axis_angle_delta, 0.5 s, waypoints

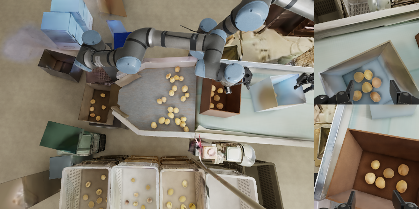R 417 389 785, -16 27 -95, 99 -1 -16, 59. L 503 809 778, 33 -26 -91, -44 -89 10, 58. Camera 687 -26 1725, -19 2 -98, 11 99 -1

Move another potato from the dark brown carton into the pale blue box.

right position: 0.0 0.0 0.2; rotation: -0.13 -0.99 0.07 0.1; gripper: 5.8
left position: 0.0 0.0 0.0; gripper: 5.8
